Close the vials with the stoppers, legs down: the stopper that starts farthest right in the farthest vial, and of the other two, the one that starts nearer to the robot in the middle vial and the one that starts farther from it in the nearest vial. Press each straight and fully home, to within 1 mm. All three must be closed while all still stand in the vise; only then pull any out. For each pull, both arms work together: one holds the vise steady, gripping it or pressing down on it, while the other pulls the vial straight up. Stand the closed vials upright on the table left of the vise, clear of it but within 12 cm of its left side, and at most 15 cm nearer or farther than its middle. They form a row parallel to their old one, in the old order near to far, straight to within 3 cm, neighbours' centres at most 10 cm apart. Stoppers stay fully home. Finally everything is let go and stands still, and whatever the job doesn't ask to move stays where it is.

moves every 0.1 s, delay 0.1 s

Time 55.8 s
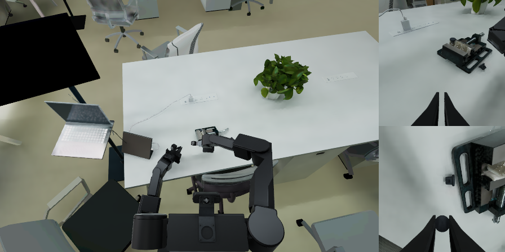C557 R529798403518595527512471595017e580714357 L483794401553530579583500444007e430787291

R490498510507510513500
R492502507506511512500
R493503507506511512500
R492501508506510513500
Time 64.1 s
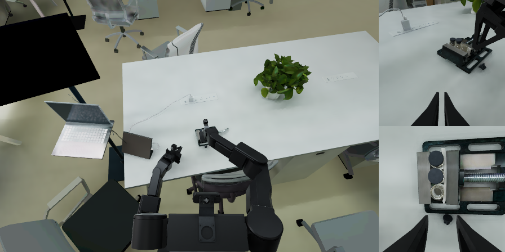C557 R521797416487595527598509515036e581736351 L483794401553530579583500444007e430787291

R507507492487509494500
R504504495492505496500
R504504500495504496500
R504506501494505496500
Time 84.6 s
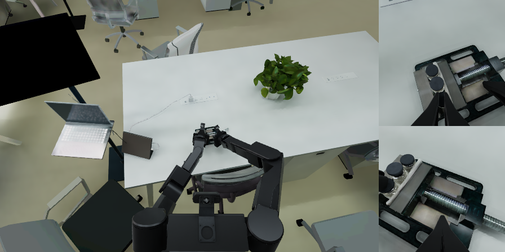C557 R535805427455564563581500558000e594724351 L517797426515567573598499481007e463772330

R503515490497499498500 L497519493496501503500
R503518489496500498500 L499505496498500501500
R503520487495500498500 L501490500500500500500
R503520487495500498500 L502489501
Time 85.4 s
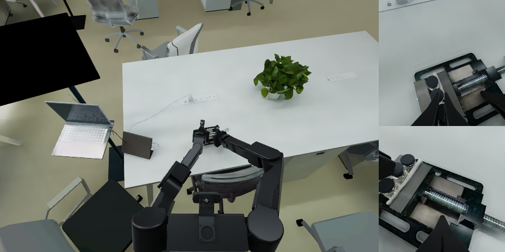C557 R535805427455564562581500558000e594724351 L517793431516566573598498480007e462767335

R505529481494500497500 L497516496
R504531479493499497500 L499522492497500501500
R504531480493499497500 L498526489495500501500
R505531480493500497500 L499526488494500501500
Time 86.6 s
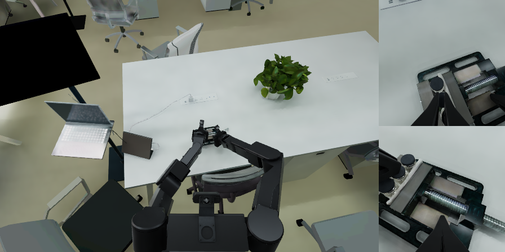C557 R535805427454564562581501559000e594724351 L516796431514568572598500481007e460764338

R505531480494500496500 L498492522
R504531479493500497500 L497498517
R504531479493499497500 L500506504
R504530479493499497500 L507514494
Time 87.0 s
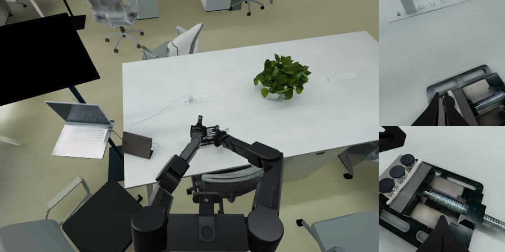C557 R535805427455564562581500559000e594724351 L513793438513566574598502481007e460760341

R505531480493500497500 L507517492497501498500e501502499
R505530480493500497500 L507522489496500499500e501502498
R505531480493500497500 L503521490497501502500
R504531480493499497500 L500520491496500501500
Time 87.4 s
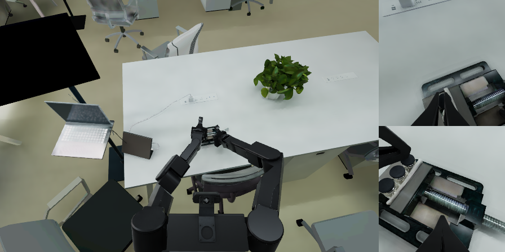C557 R535805427455564562581500559000e594724351 L514796437514567573598500481007e460760342

R504531480493500497500 L499521491496500500500
R505530480494500496500 L499520491496500500500
R504531479493499497500 L498520491496500501500
R504531479493499497500 L500506495498500500500
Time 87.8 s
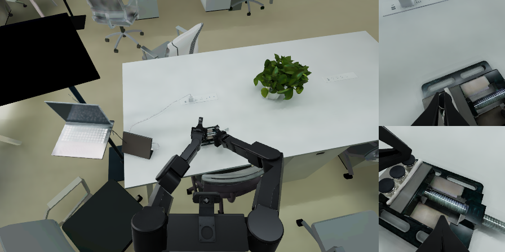C557 R535805427455564562581500559000e594724351 L514797437514566573598500481007e460760342

R505531480494500497500 L503491498500500500500
R505530480494500496500 L503489499
R504531479493499497500 L506486491
R504531479493499497500 L507482483499501500500
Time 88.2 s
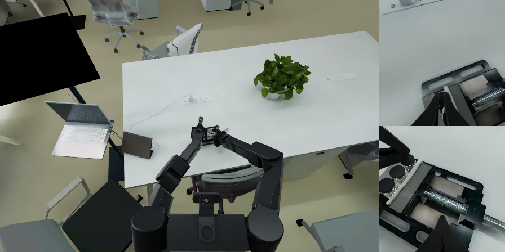C557 R535805427455564562581500558000e594724351 L514795436514568572598500482007e460760342

R505531480493500497500 L508485486e492501499
R505531480493500497500 L510498483500502499529e494505495
R505531480493500497500 L507506480499502500529
R504531480494500497500 L507505480500502500517
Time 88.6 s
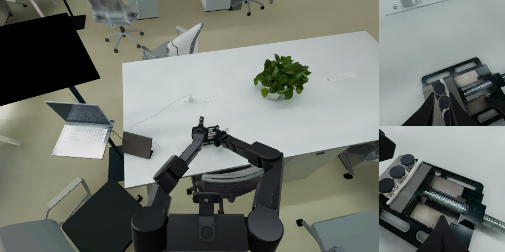C557 R535805427455564562581501559000e594724351 L515790432514569571598500482026e457760342

R504530480493499497500 L508508481
R504531479493499497500 L506506486
R505531480494500496500 L504507491
R505531480494500496500 L503510493502501500500
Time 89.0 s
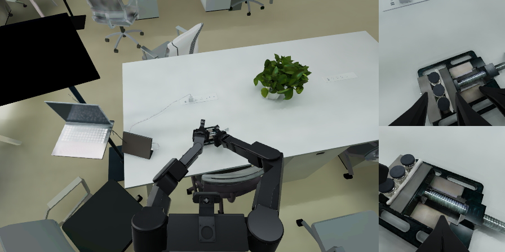C557 R535805427454564562581501559000e594724351 L517791427514569571598499481035e457762339

R504531479493499497500 L502513494
R504531479493499497500 L501517492500500500500
R505530480493500497500 L501515494501500500500
R505531480493500497500 L501514494e498503497
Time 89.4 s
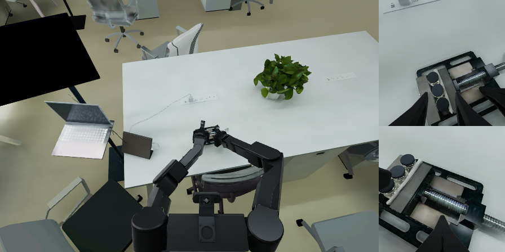C557 R535805427455564562581500559000e594724351 L517792427515566574598499481035e457764338

R505530480493499497500 L501513493e498501498
R505531480493500497500 L500509495
R505531480494500496500 L499505497
R504531479493499497500 L500505497
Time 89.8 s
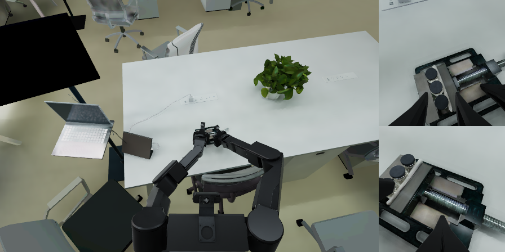C557 R535805427454564562581501559000e594724351 L517795426515566574598500480035e456764338

R504531479493499497500 L501505497
R505531480494500496500 L501504497
R505531480494500496500 L500503498
R504531479493499497500 L500503498
R504531479493499497500 L500503498
R505531480493500497500 L500503498
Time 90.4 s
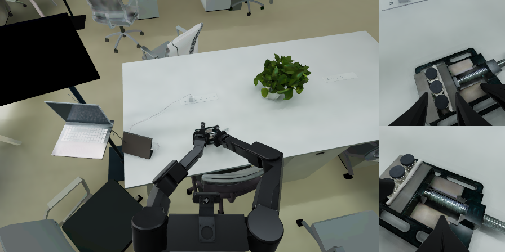C557 R535805427455564562581501559000e594724351 L517795426515566574598500480035e456764338

R505531480493500497500 L500502499
R505530480494500497500
R505531480494500497500
R504531479493499497500
R504531479493499497500 L500502500
R505531480494500496500 L500505500
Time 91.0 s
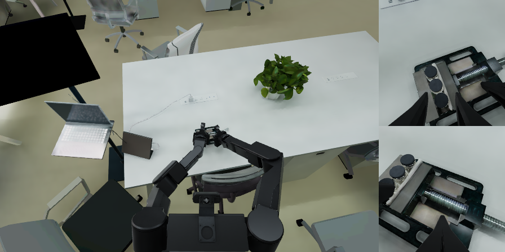C557 R535805427455564562581501559000e594724351 L517796426515566573598500480035e456764338

R505531480493500496500 L499508500
R504531479493499497500 L500510499
R504531479493499497500 L501508499
R505531480493500497500 L502504499
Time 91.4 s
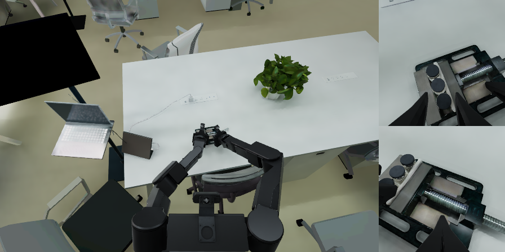C557 R535805427455564562581500558000e594724351 L516798426514566574598501481035e456765337

R505530480494500497500 L503501499
R505530480494499497500 L504500499
R504531479493499497500 L504500499
R505531479493500497500 L503500499
R505531480493500497500 L502500499
R504531479493499497500 L502500499
R505531479493499497500 L502500500
R505530480494500496500 L502499500
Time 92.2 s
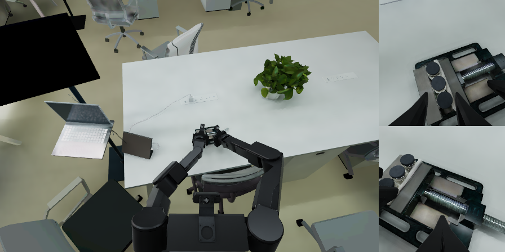C557 R535805427455564562581501558000e594724351 L516799426514567573598501481035e456765337

R505531480494500496500 L502499500
R504531479493499497500 L502499500
R504531479493499497500 L503499500
R505530480493499497500 L503499500
R505531479493499497500 L502499500
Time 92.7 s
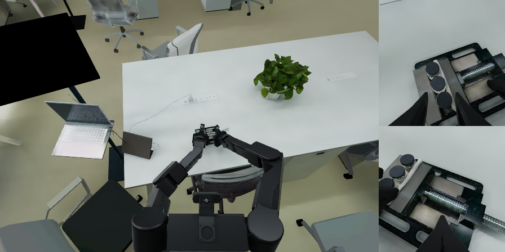C557 R535805427455564562581500558000e594724351 L517799426514567573598500481035e456765337

R505531480494500496500
R505531480494500496500
R504531479493499497500
R505533478493499497500e499512497
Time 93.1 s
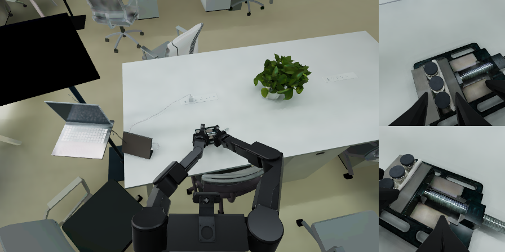C557 R535805427455564562581500558000e594724351 L517799426514567573598500481035e456765337

R505531479493500497500
R505531479493500496500 L500499501500500500476
R504531479493499497500 L500499500500500500476
R504530479493499497500 L500499500500500500487
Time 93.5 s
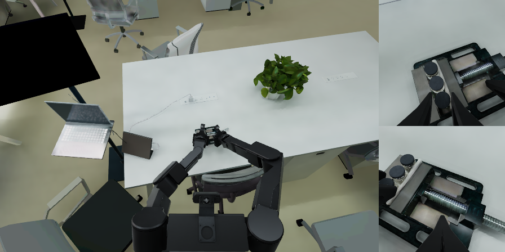C557 R536805427455564562581500558000e594724351 L517799426514567573598500480021e456765337

R504533477492499497500e499511497 L500499501500500500493
R504531479493499497500 L500499501500500500493
R504531479493499497500 L500500500500500500493
R504531479493499497500 L500497501
R504531479493499497500 L501493503
